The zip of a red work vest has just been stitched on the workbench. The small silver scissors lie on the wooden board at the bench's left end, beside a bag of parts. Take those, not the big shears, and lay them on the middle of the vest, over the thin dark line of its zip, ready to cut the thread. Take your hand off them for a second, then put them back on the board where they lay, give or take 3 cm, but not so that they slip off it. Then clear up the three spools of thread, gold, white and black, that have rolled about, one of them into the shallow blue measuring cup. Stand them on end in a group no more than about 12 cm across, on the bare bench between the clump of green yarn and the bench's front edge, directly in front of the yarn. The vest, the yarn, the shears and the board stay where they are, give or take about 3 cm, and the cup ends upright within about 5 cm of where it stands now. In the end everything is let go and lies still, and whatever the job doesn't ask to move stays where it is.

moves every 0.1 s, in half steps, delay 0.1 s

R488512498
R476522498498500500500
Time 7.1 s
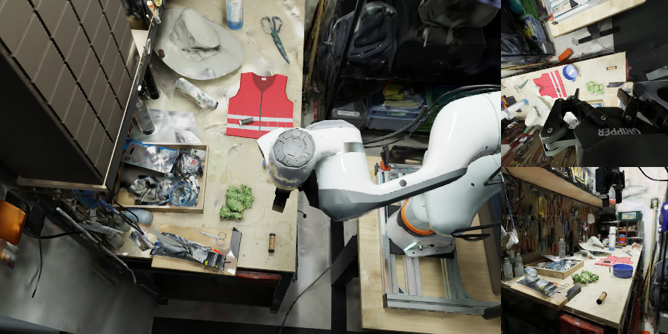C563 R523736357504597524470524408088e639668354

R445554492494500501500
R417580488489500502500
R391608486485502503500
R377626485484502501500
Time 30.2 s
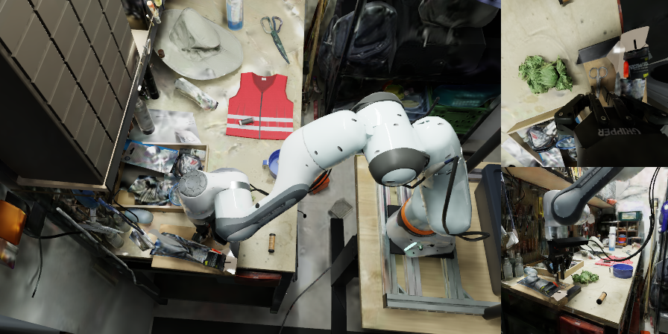C563 R469808351502600499457500410023e575690364

R484530497
R484530497
R484528497
R484526497
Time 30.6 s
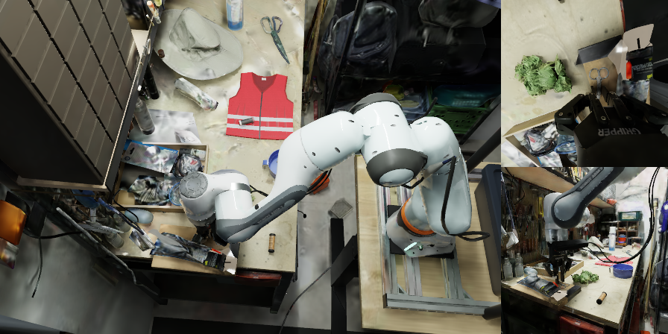C563 R469810351502600499457500410023e574691364

R484526497
R484524497
R484526497
R484528497
R484530497
R484530497501502504476
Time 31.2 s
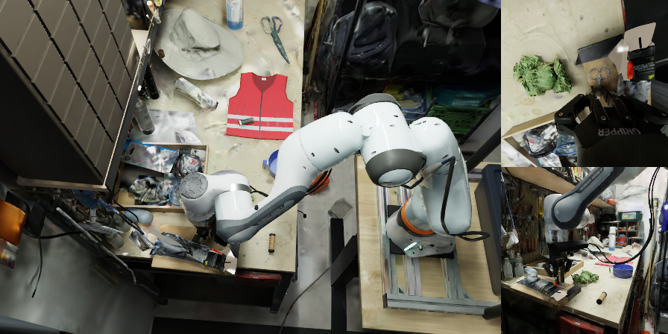C563 R469811351502600499457500410023e574691364

R500500500500500500476
R500500500500500500480
R502500502500500500490
R502500502500500500492
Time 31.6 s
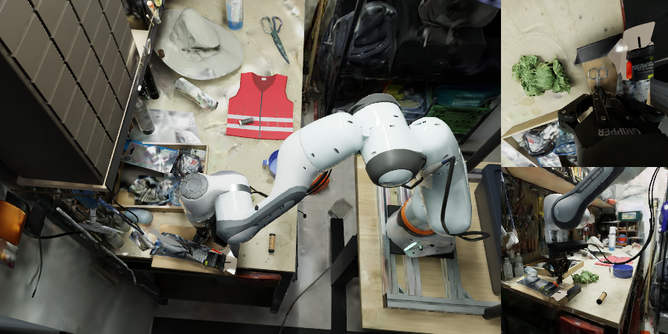C563 R469811350501600499457500410008e574691364

R502500502500500500492
R500498500500500500492
R500496500
R500490500
R500482500
R500478500
R502476500
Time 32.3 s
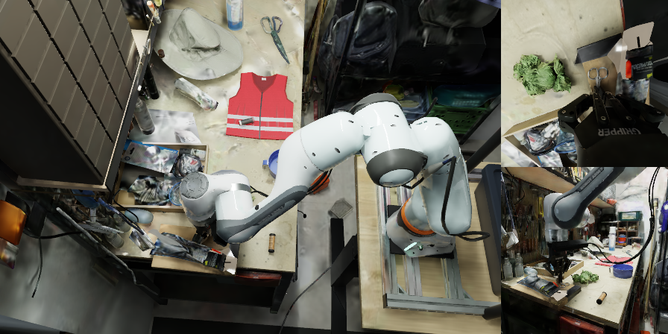C563 R469809351501600500457500410008e575691364

R502480498
R502484498
R502490498
R503496496
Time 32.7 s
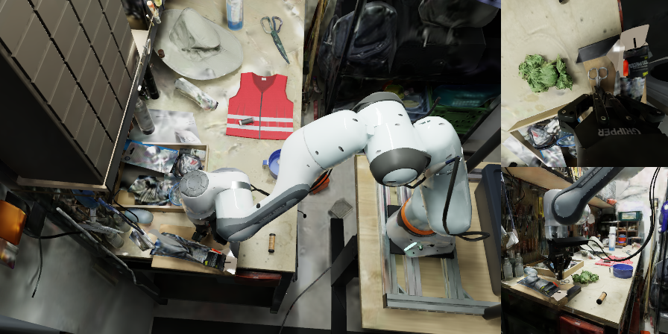C563 R469807351500600500457500410008e576690364

R503498496
R503500496
hold
R499498496
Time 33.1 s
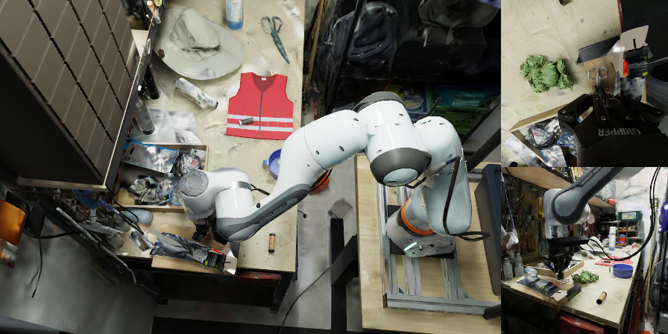C563 R469807351501600500457501410008e576689364

R499498496
R499498496
hold
hold
hold
